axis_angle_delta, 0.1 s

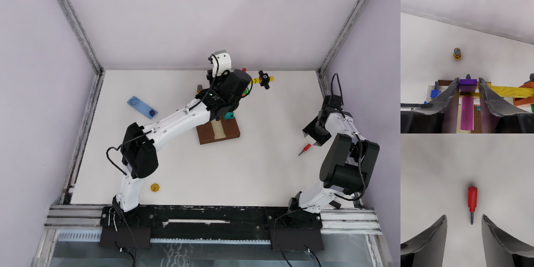R 312 -420 74, 29 -26 -92, -75 -66 -4, 41. L 430 -17 296, 94 21 -26, 24 -97 9, 20. Camera -185 27 990, 49 1 -87, 1 -100 -1

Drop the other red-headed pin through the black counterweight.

right position: -0.9 -0.3 -0.5; rotation: -0.16 0.97 -0.19 2.6; gripper: 4.0
left position: -0.2 -0.3 -0.1; rotation: 0.28 0.27 -0.92 0.4; gripper: 0.0
